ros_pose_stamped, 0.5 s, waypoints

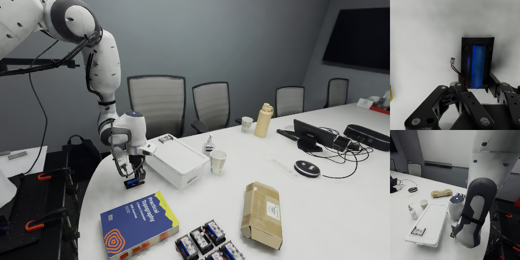R 453 120 18, 0 0 -100, -9 100 0, 43. Camera 293 -611 664, 47 76 -45, 87 -49 8
pose: {position: {x: 0.4530, y: 0.1202, z: 0.0183}, orientation: {x: 0.044, y: -0.999, z: 0.001, w: 0.001}}
gripper: {position: 0.0427}

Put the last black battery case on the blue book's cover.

pose: {position: {x: 0.4533, y: 0.1122, z: 0.0505}, orientation: {x: 0.052, y: -0.999, z: 0.001, w: 0.001}}
gripper: {position: 0.0020}
